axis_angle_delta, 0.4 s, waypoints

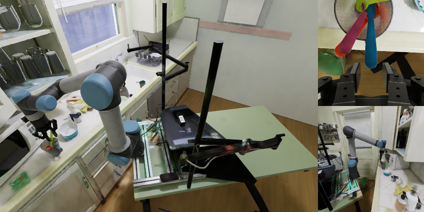R 454 -35 192, -12 9 -99, -60 -80 0, 29. Camera -62 674 954, -13 -75 -65, -99 17 0

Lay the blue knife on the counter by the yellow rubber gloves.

position: 0.0 0.0 -4.1; rotation: 0.24 -0.97 0.00 0.7
